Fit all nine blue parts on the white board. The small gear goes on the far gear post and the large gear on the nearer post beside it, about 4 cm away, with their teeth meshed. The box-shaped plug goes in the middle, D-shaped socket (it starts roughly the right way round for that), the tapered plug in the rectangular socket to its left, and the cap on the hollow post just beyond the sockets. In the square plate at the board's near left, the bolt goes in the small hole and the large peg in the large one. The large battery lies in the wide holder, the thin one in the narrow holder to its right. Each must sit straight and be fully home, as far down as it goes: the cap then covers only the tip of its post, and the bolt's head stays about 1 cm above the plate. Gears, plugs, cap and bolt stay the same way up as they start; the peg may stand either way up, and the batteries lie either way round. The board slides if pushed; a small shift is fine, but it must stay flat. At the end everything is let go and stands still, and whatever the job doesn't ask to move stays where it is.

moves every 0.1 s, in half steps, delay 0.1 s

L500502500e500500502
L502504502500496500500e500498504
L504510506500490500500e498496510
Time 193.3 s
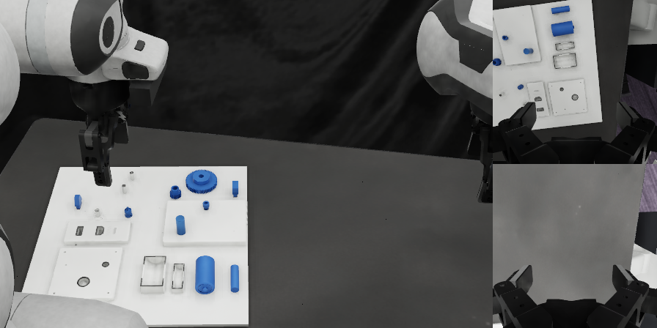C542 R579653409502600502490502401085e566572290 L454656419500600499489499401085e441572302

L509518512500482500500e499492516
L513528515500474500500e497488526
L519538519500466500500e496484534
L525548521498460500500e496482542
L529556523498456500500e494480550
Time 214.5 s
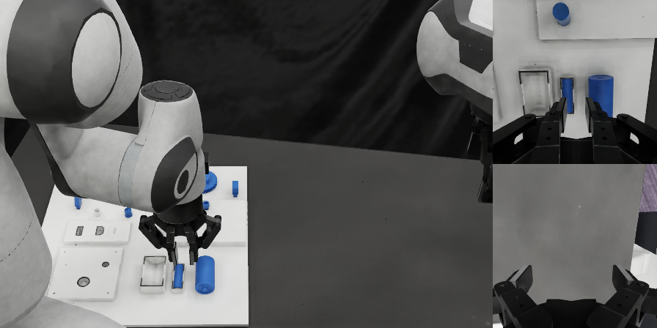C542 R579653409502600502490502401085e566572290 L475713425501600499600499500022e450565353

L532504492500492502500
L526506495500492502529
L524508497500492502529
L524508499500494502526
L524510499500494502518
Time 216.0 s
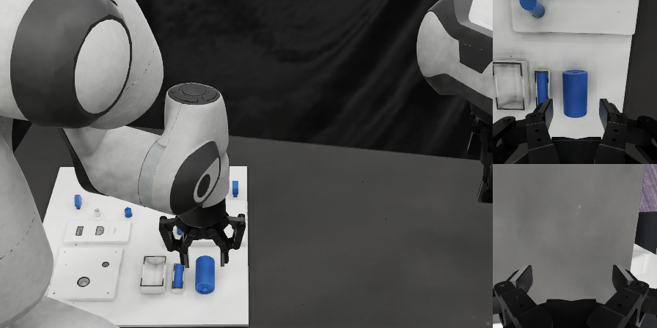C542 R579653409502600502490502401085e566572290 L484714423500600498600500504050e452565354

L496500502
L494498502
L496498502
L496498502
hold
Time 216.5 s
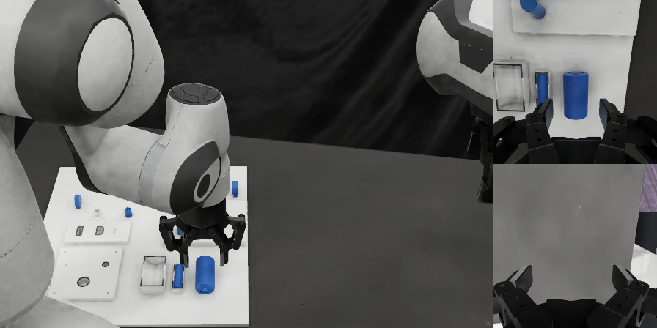C542 R579653409502600502490502401085e566572290 L483714424500600498600500504050e453565355

hold
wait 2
L502504500
L500510498
L500510498
L498516496
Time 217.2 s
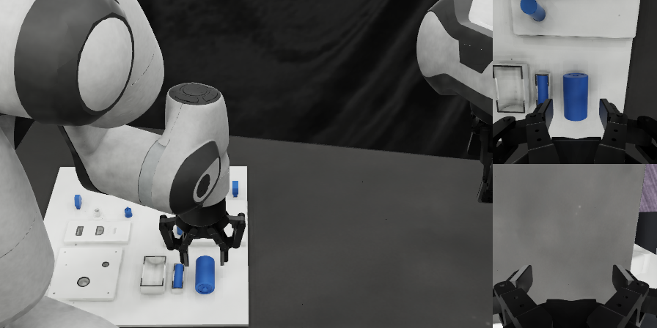C542 R579653409502600502490502401085e566572290 L483714424500600499600500504050e453565355

L498522496
L498522496
L498524494
L498526496
L498522496
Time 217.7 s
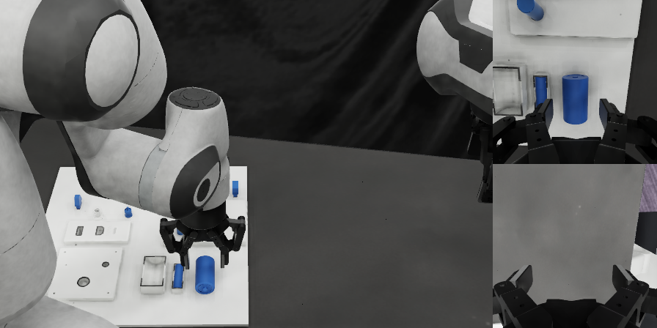C542 R579653409502600502490502401085e566572290 L483716424500600499600500504050e454566357

L498522496
L498524496
L498520496
L498522496
L498524498
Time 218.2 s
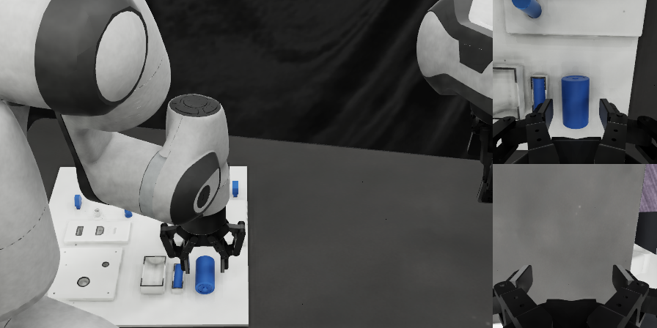C542 R579653409502600502490502401085e566572290 L483719424500600499600500504050e455567360

L498522498
L498518498
L500512498
L500508498
L500506500
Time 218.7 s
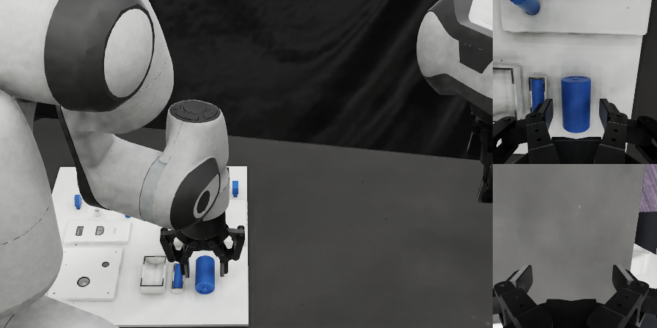C542 R579653409502600502489502401085e566572290 L483721424500600499600500504050e456568362

L500506500
L500504500
hold
hold
hold
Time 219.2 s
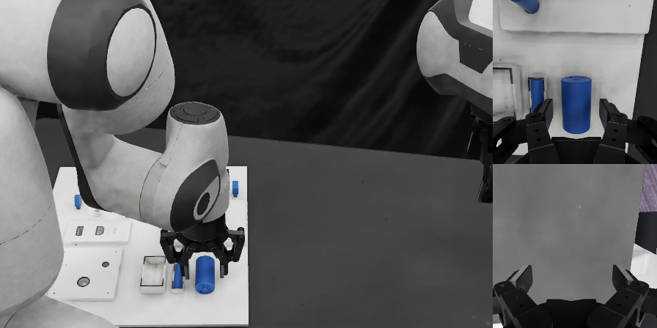C542 R579653409502600502489502401085e566572290 L483721424500600499600500504050e456568362

hold
hold
L500498500502500500460
L500498500502500500460
L500498498502500500460
L500500496500498500461
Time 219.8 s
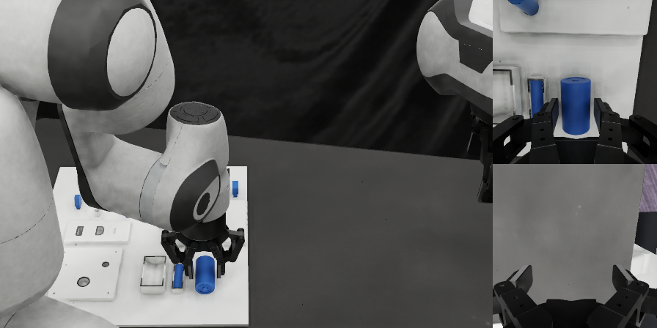C542 R579653409502600502489502401085e566572290 L483721424500600500600500504035e456568363

L500500496500498500469
L500500496500500500469
L500486496500500500469
L498472496
L486448497
L472426497500502500490
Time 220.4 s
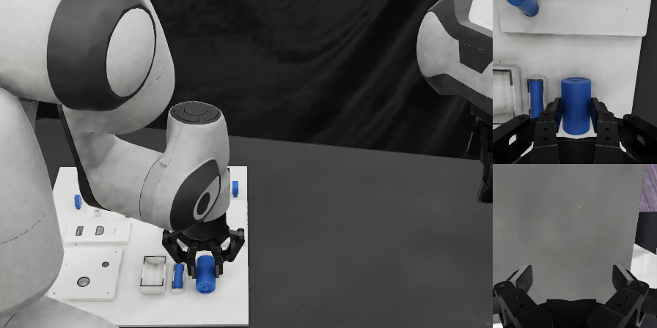C542 R579653409502600502489502401085e566572290 L483721424500600500600500504031e455567361

L442430495
L420442494498506500490
L407460490498508500490
L427476487498508500490
L437486487498508500490
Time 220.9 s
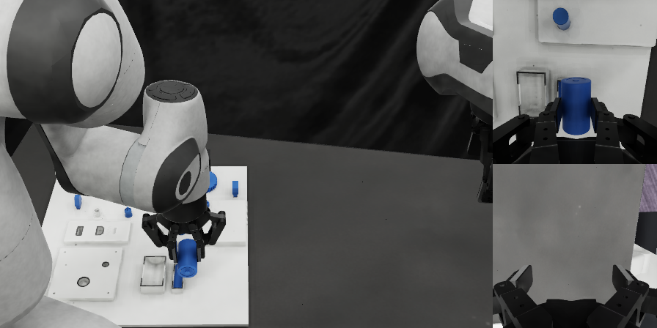C542 R579653409502600502489502401085e566572290 L474713426500600501600500505031e450565353

L449490486496508500490
L453492488496508500490
L454492492498508500490
L458492492498506500490
L468490492498506500490
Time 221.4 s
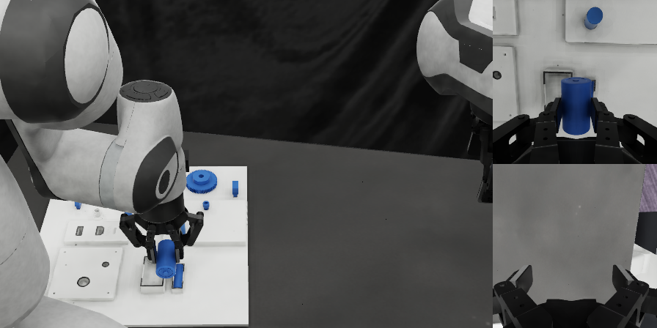C542 R579653409502600502489502401085e566572290 L467713426500600501600500504031e448564352

L474494493498506498490
L478496493498506498490
L478500493500506498490
L478504493500506498490
L480506495500506498490
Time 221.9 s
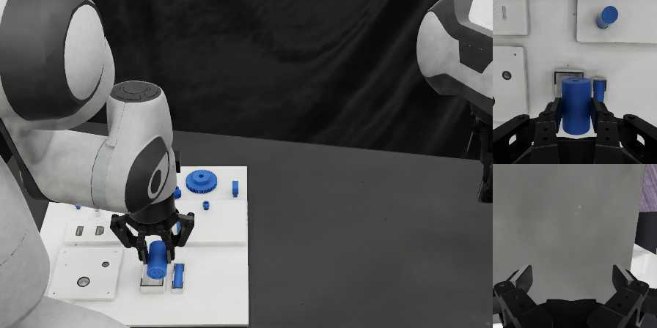C542 R579653409502600502489502401085e566572290 L463713425500600500600500503031e447564352

L484504497
L486502499
L490502498
L490502498
L490502498
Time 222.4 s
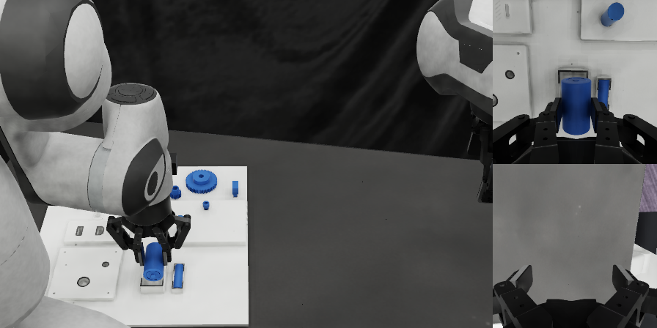C542 R579653409502600502489502401085e566572290 L462714425500600500600500503031e447564352

L490502498
L492500500
hold
hold
L504500500
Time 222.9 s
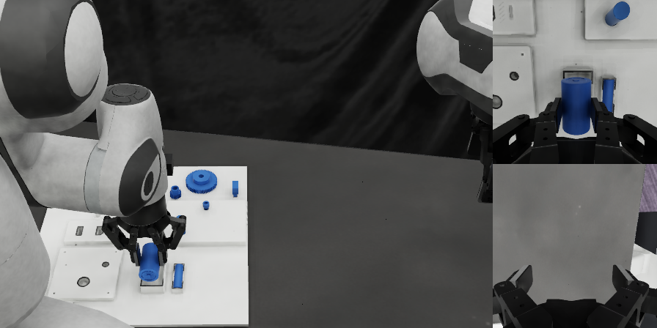C542 R579653409502600502489502401085e566572290 L460714425500600500600500501031e446564352

L506500500
L506500500
hold
hold
hold
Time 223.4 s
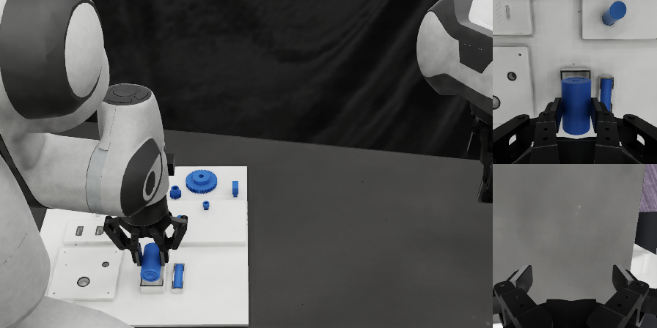C542 R579653409502600502489502401085e566572290 L461714425501600500600499500031e447565352

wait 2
L500506502
L500512502
L500516504
L500514504
L500510504
L500506504
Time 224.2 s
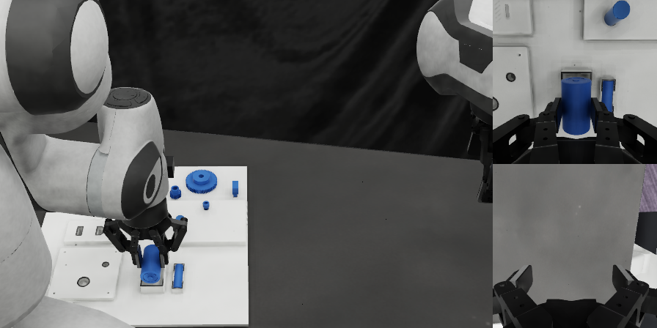C542 R579653409502600502489502401085e566572290 L461716425501600500600499501031e447565354

L500502504
L502500504
L502500504
L502500504
L502500504
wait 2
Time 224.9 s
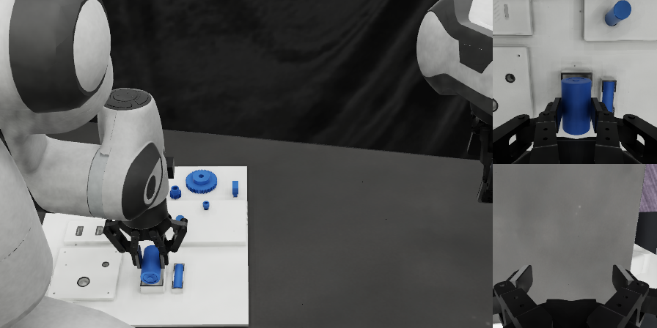C542 R579653409502600502489502401085e566572290 L461716425501600500600499501031e447565354

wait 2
L500502500
hold
L502502500
L502504500
L502504500
L500506502
L500508504
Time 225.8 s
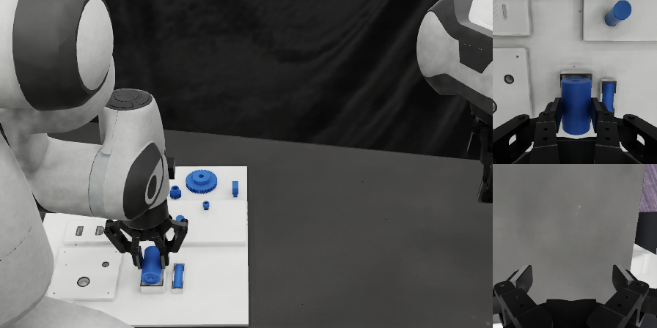C542 R579653409502600502489502401085e566572290 L461717425501600500600499501031e448565356

L500512508
L500514508
L500518506
L500518504
L500518502
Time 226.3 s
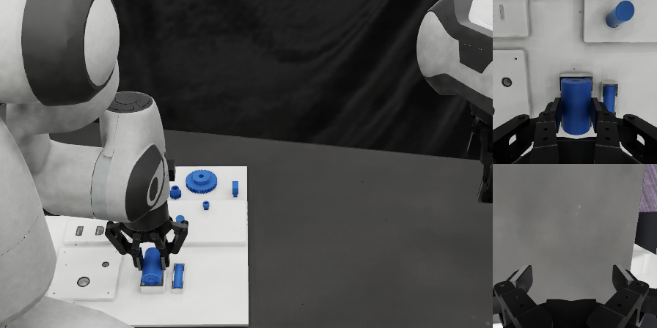C542 R579653409502600502489502401085e566572290 L461718426501600500600499501031e449566358

L500514504
L500510502
L500508502
L500506502
L500504502
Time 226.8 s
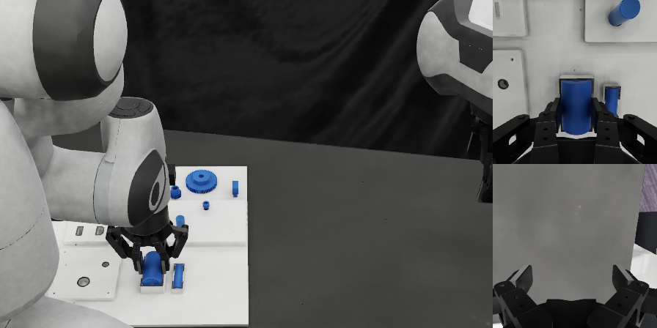C542 R579653409502600502489502401085e566572290 L461721426501600499600499501031e450567361

L500504502
hold
hold
hold
hold
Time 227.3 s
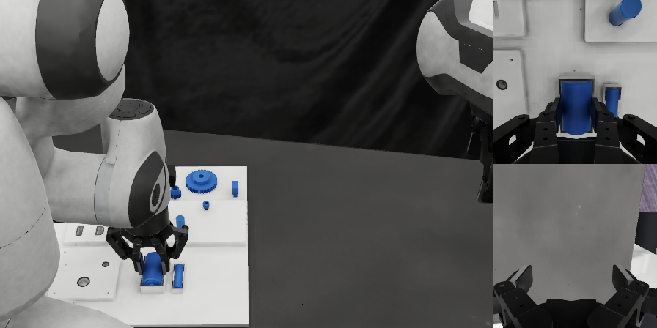C542 R579653409502600502489502401085e566572290 L461721426501600500600499501031e450567361

hold
L500498500
hold
L500498500500500502514
L500498500500500502514
L500498500500500502514
L500498498500500502509
L498498496
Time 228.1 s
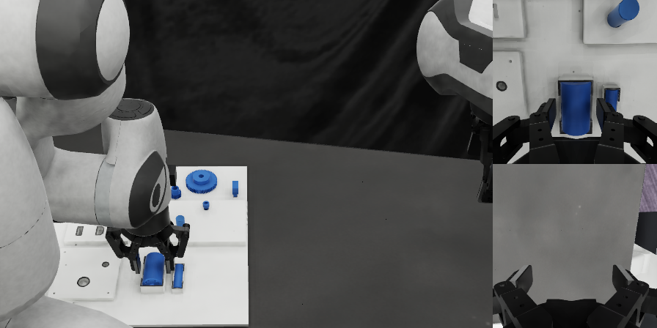C542 R579653409502600502489502401085e566572290 L461721426501600500600499500045e450567361

L498498496
L498498496
L498498496
L498498496
L498498496
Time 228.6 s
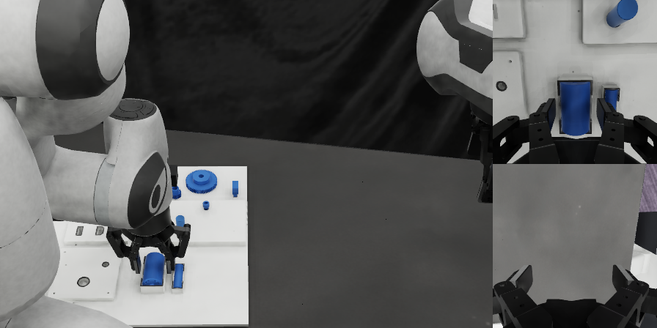C542 R579653409502600502489502401085e566572290 L461721426500600500600500500045e450567361

L498498496
L498498496
L500498496
L500482496
L500468496
L504438502
L506412508
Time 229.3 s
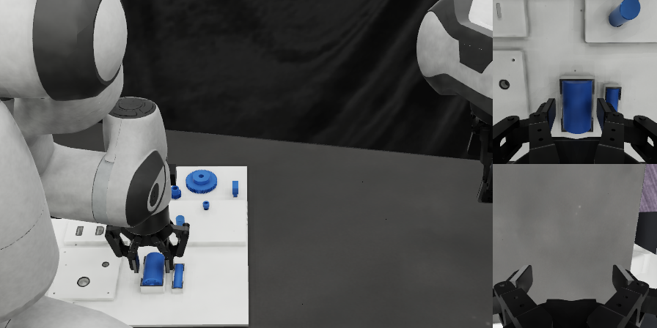C542 R579653409502600502489502401085e566572290 L461720426499600500600501501045e449566360

L522418535
L533432558
L542454574
L548480584
L554498589
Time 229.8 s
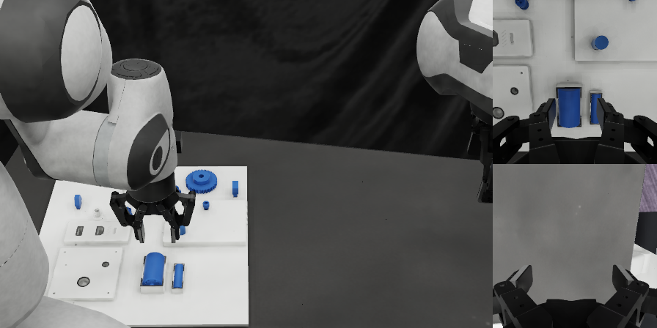C542 R579653409502600502489502401085e566572290 L464707433500600501600500501045e447565352

L557512593
L548518576
L550522578494498498485
L552520582494498498485
L556518585496498498487
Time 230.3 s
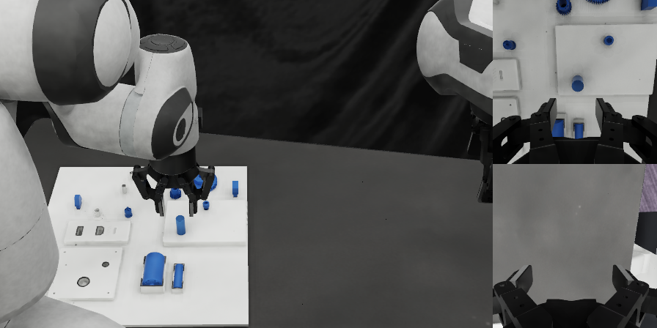C542 R579653409502600502489502401085e566572290 L472706448499600502600501500034e452567362

L550516572
L545522564496498496500
L541526552494498496500
L536528548494498496500
L532528542494498496500
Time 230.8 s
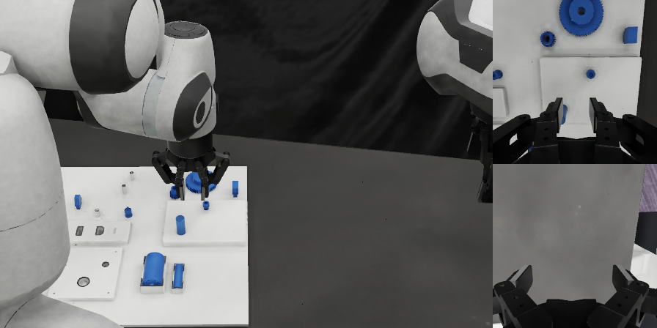C542 R579653409502600502489502401085e566572290 L477708458499600502600501500030e455570370

L530524537
L527526527
L523526519
L521528515
L519528513
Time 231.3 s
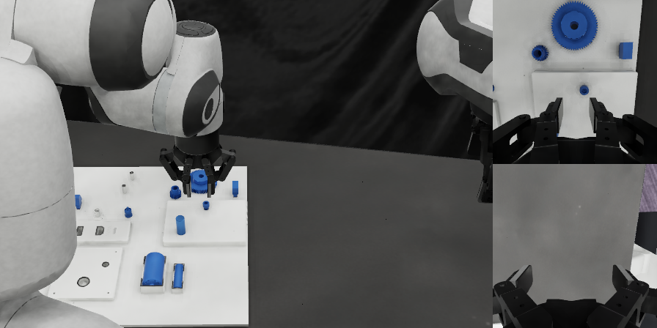C542 R579653409502600502489502401085e566572290 L479711463498600501600502500030e457573375

L519528513
L519524511
L519518511
L519514511
L519510511
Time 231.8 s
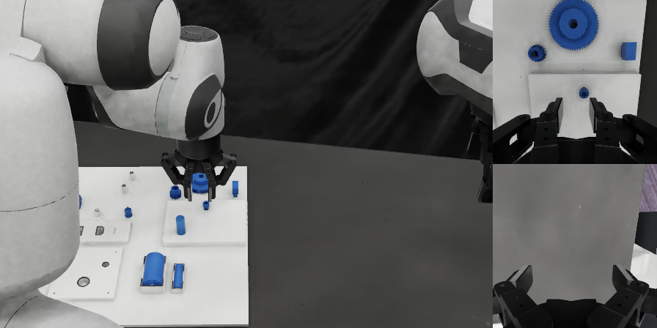C542 R579653409502600502489502401085e566572290 L479714463498600499600502500030e458575378

L519510511
L519510511
L514510509
L508508510
L502506508
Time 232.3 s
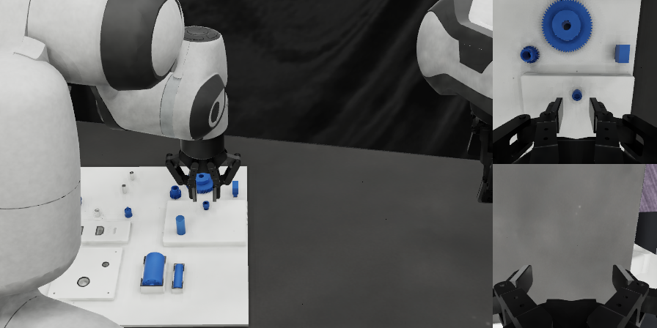C542 R579653409502600502489502401085e566572290 L482715463499600499600501502030e459575379

L496502504
L494498502
L494496500
L498496498
L500496498
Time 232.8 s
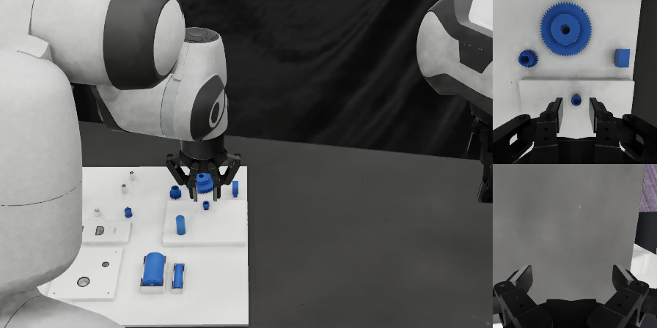C542 R579653409502600502489502401085e566572290 L482715465500600499600500502030e459576380

L502496496
L502496496
L500496498
L500496498
L498496498
L498496498
L498496498
L498498496
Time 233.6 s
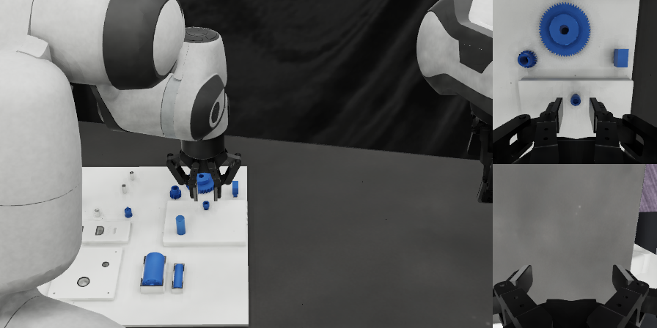C542 R579653409502600502489502401085e566572290 L482715465500600499600500501030e459576380

L498498496
L498500496
L498500496
L498500496
L498506496
L498512496
L498512498
L500516500
L500520504
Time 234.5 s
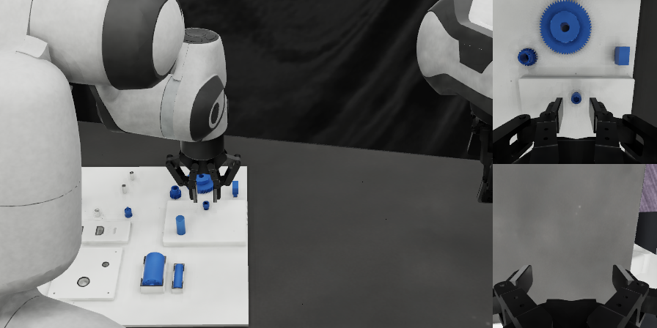C542 R579653409502600502489502401085e566572290 L482715464500600499600500501030e459576380

L500524506
L502528506
L502532508
L502534508
L502530508
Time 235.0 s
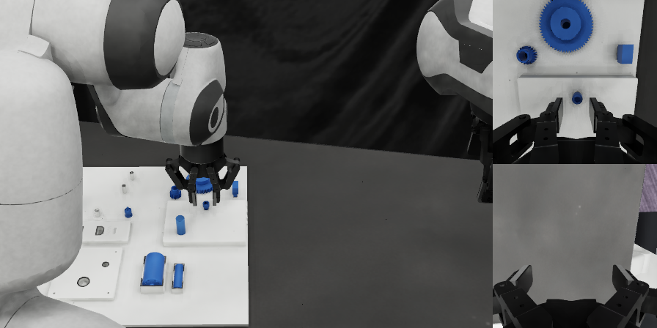C542 R579653409502600502489502401085e566572290 L481717463500600499600500501030e459576380

L502524508
L502518510
L504514510
L504512510
L504512510
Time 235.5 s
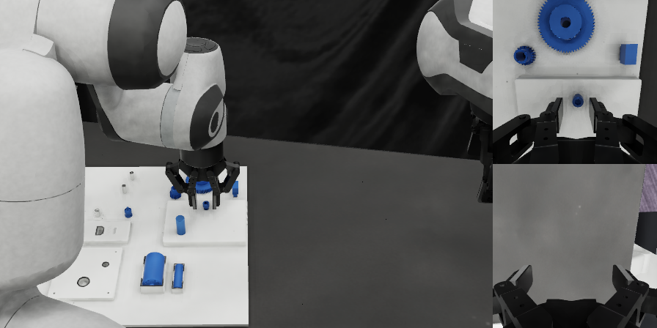C542 R579653409502600502489502401085e566572290 L481719463500600499600500501030e460577382

L504510508
L504506508
L504502508
L502500506
hold
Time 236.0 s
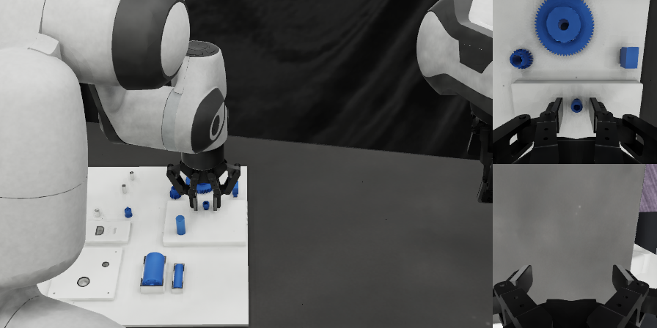C542 R579653409502600502489502401085e566572290 L482721464500600500600500501030e460578383

hold
hold
hold
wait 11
L500498498500502500470
L500500498500502500470
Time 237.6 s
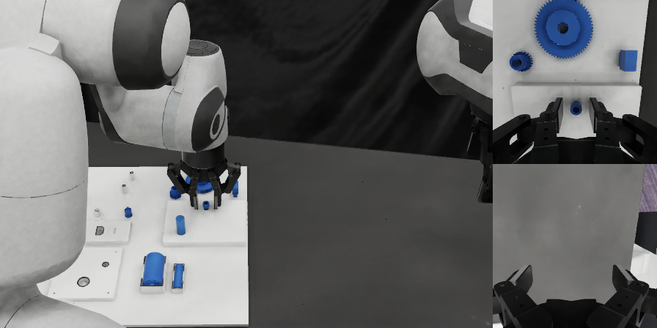C542 R579653409502600502489502401085e566572290 L482721465500600500600500501028e460579383

L500500500500500500473
L500500500500500500482
L500500500500500500489
L500500500500500500489
L500496500500500500489
L500494500
L500488500
L500484500
L500478500
L500472500
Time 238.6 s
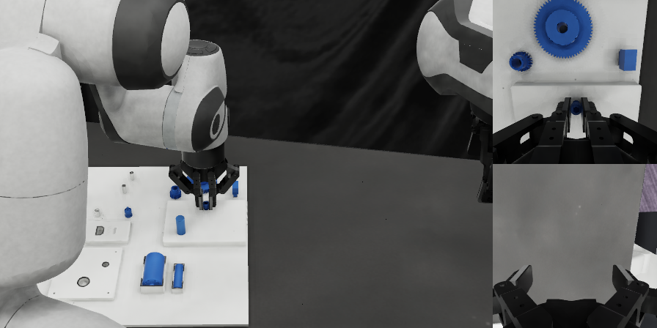C542 R579653409502600502489502401085e566572290 L482721465500600500600500501012e460578383

L500462500
L500452500
L496432496
L492416494
L469420475500500502490
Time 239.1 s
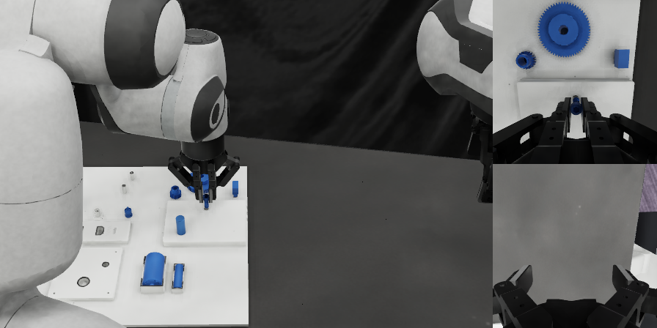C542 R579653409502600502489502401085e566572290 L482715465501600499600499501012e459576380

L446432459
L436450451498500502490
L421470440
L417482434
L417488430
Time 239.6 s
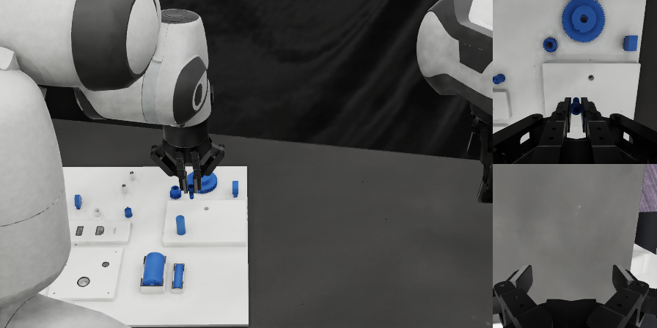C542 R579653409502600502489502401085e566572290 L474706459501600497600499502012e454571370

L414490428500502502490
L415490430
L417488432
L417488434504502502490
L417488436
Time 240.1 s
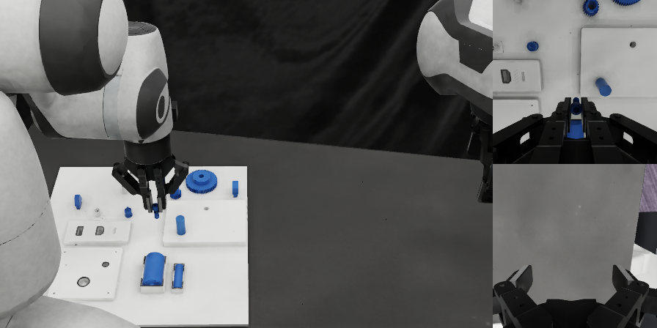C542 R579653409502600502489502401085e566572290 L460706447501600494600499502012e449567362

L417490438504504502490
L417498438504504502490
L423504440506504502490
L431508447506502504490
L452506464506502504490
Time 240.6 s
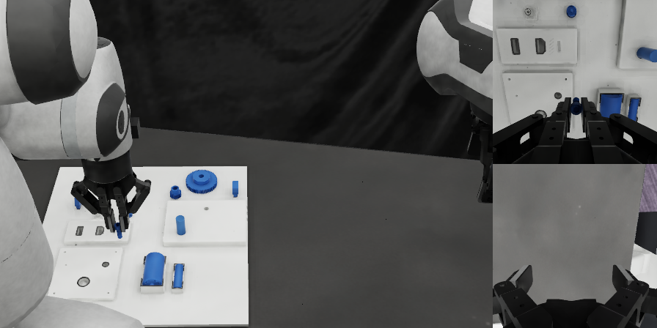C542 R579653409502600502489502401085e566572290 L445706436502600492600498502012e444565354

L471516477506502502490
L484524491506502502490
L488532497506502502490
L488534499506502502490
L488534503
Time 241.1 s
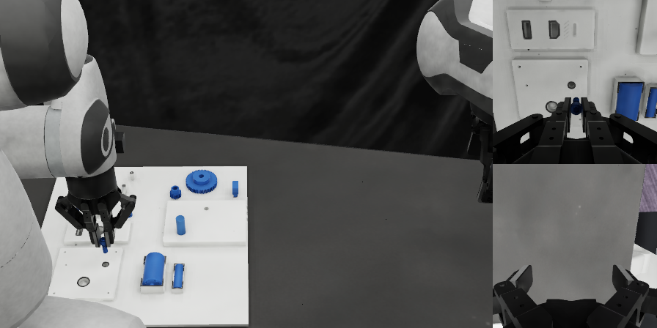C542 R579653409502600502489502401085e566572290 L441709431501600492600499501012e443565353

L490532504
L492530506
L494528508
L496528508
L496524508
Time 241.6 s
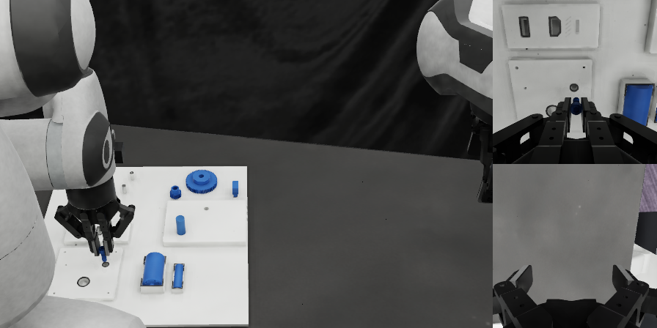C542 R579653409502600502489502401085e566572290 L440714430501600492600499501012e444565357

L496518508
L498512508
L498508510
L498506510
L498506508
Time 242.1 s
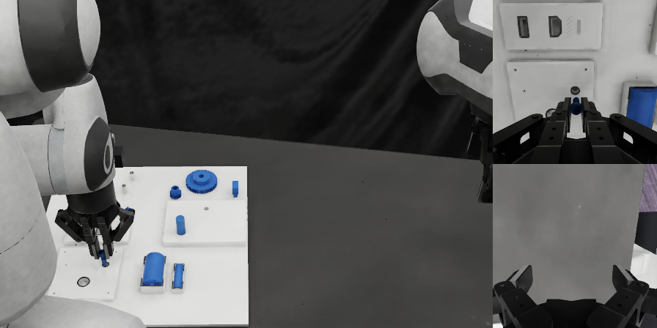C542 R579653409502600502489502401085e566572290 L439716430501600493600499501012e444566359

L500504504
hold
hold
hold
hold
